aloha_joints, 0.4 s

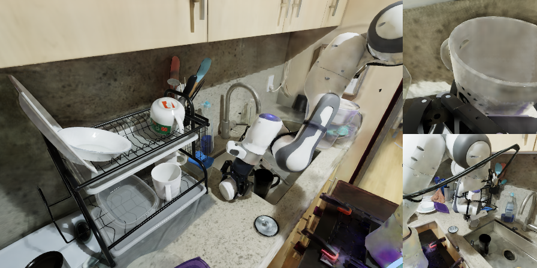R joints -43 34 39 -140 -50 178 -36, 509 111 32, 23 29 -93, -95 29 -14, 82. Camera 221 597 638, 57 -64 -52, -75 -66 -1
[-0.748, 0.600, 0.684, -2.441, -0.878, 3.102, -0.625, 0.93]

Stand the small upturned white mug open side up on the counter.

[-0.558, 0.397, 0.570, -2.480, -1.004, 3.057, -0.548, 0.47]
